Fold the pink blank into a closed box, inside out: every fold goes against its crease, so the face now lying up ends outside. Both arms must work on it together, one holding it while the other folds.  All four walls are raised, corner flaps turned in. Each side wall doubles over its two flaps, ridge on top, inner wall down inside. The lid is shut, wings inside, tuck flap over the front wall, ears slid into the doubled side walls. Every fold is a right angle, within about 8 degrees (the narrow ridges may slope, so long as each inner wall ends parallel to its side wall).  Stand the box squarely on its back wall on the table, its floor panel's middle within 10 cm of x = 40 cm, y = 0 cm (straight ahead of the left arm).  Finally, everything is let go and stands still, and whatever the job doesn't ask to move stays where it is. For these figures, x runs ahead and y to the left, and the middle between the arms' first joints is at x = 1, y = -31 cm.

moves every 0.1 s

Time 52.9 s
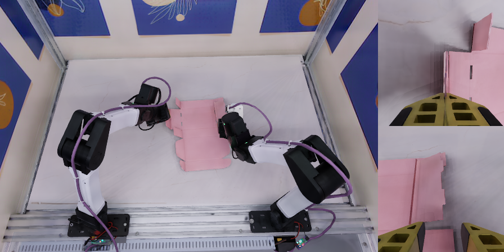C560 R536725388493558581600507503035 L474734399538581544589454507001

R519508489482489515500
R513509487480487518500
R508507487480485520500
R504502489481485522500
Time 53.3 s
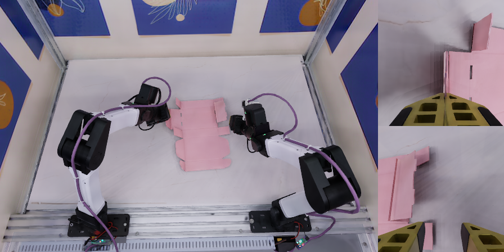C560 R544725388483566573598522503035 L474734399538581544589454507001

R498496495482484524500
R494492498483484525500
R486494501483484526500
R480503502482484526500
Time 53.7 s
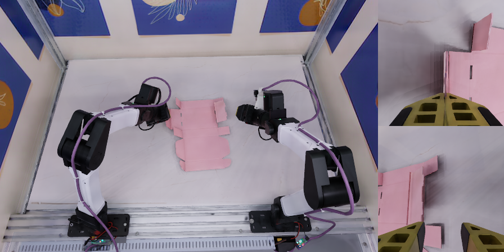C560 R548718392461567563589546506035 L474734399538581544589454507001

R475512499480484525500
R476512497481486523500
R479508497484489521500
R484507495488492516500
